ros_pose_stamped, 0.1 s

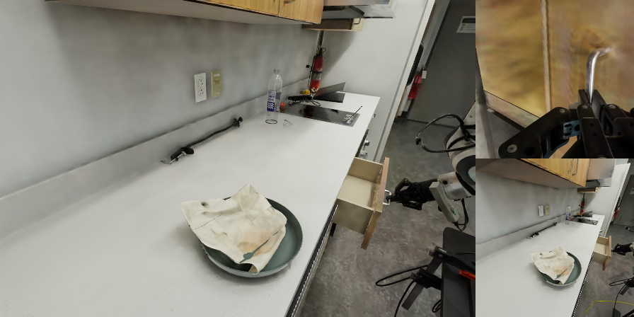R 352 -414 79, 77 7 -64, 64 6 77, 9. Camera 375 552 633, 54 -70 -47, -78 -62 3
pose: {position: {x: 0.3517, y: -0.4139, z: 0.0786}, orientation: {x: 0.612, y: 0.667, z: 0.313, w: 0.287}}
gripper: {position: 0.0092}

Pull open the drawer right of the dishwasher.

pose: {position: {x: 0.3478, y: -0.4140, z: 0.0797}, orientation: {x: 0.605, y: 0.674, z: 0.315, w: 0.283}}
gripper: {position: 0.0403}
